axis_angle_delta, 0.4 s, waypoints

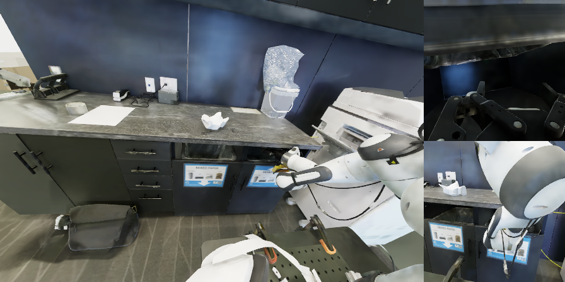R 735 -161 -135, 93 23 -30, -18 97 16, 88. Camera 18 370 376, 83 -14 -54, -9 -99 12

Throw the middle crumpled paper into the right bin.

position: -0.1 0.2 0.2; rotation: 0.69 -0.60 0.40 0.9; gripper: 8.8
